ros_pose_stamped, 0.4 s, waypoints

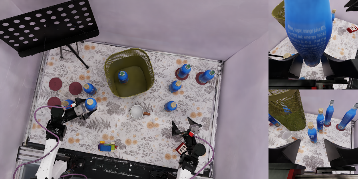R 355 -307 231, 90 40 -18, 39 -92 -10, 86. L 359 172 274, 56 -79 -23, -82 -57 -3, 52. Camera 300 -60 1547, 14 2 -99, 16 -99 0
right_pose: {position: {x: 0.3546, y: -0.3073, z: 0.2307}, orientation: {x: -0.758, y: -0.121, z: -0.619, w: 0.167}}
right_gripper: {position: 0.0859}
left_pose: {position: {x: 0.3594, y: 0.1719, z: 0.2739}, orientation: {x: 0.692, y: -0.370, z: 0.555, w: 0.278}}
left_gripper: {position: 0.0524}

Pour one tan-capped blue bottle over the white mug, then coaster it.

right_pose: {position: {x: 0.4900, y: -0.4066, z: 0.2270}, orientation: {x: -0.755, y: 0.004, z: -0.655, w: 0.003}}
right_gripper: {position: 0.0872}
left_pose: {position: {x: 0.4311, y: 0.2997, z: 0.3162}, orientation: {x: 0.735, y: -0.250, z: 0.620, w: 0.118}}
left_gripper: {position: 0.0122}
